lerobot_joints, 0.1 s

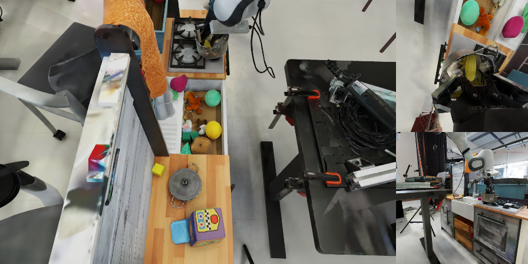R joints -34 65 1 -82 14 158 23, 623 -395 63, 23 -1 -97, 91 36 21, 41. Camera 619 362 786, 2 -46 -89, -100 -6 1
{"j1.pos": -34.0, "j2.pos": 64.5, "j3.pos": 0.7, "j4.pos": -81.8, "j5.pos": 14.2, "j6.pos": 158.0, "j7.pos": 22.7, "grip.pos": 46}

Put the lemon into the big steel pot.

{"j1.pos": -35.0, "j2.pos": 55.3, "j3.pos": 1.0, "j4.pos": -88.8, "j5.pos": 12.4, "j6.pos": 153.6, "j7.pos": 14.6, "grip.pos": 45}
